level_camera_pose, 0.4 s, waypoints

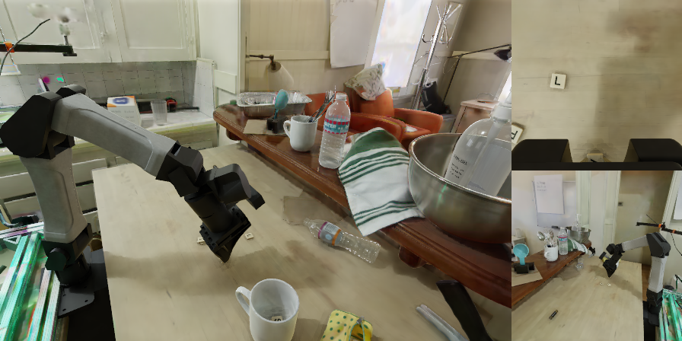R -64 463 446, 39 90 22, 51 -1 -86, 15. Camera 488, 1 47 88, 100 -3 0
R484616361539590522551499414015

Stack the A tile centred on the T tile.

R478601368545588517539498408009
